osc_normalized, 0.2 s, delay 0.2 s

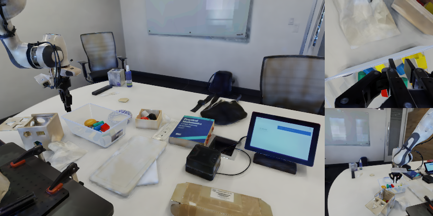R 451 244 200, -7 0 -100, 34 94 -3, 21. Camera -61 -625 642, 76 47 -45, 52 -86 -3

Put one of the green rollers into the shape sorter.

[0.069, -0.097, -0.004, -0.014, -0.029, -0.011, 0.53]
